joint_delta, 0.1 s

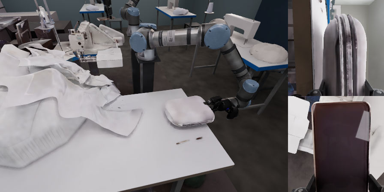R joints -65 -48 -141 -81 90 7, 240 -341 293, 0 0 -100, 30 -95 0, 81. L joints 59 -170 -59 -136 56 93, -233 777 6, 100 5 7, -7 0 100, 57. Camera 251 1348 616, -17 -77 -62, -98 21 0

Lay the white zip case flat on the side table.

R500500500500500500460 L500492506502500500530
